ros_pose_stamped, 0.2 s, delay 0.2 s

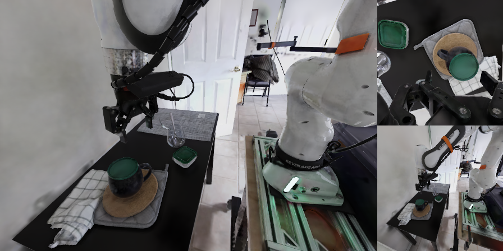R 455 148 245, 8 6 -99, 25 97 8, 83. Camera 208 414 479, 28 -80 -54, -95 -30 -4
pose: {position: {x: 0.4548, y: 0.1481, z: 0.2447}, orientation: {x: 0.125, y: 0.991, z: 0.033, w: 0.038}}
gripper: {position: 0.0826}

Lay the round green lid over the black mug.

pose: {position: {x: 0.4555, y: 0.1480, z: 0.2430}, orientation: {x: 0.125, y: 0.991, z: 0.034, w: 0.036}}
gripper: {position: 0.0834}
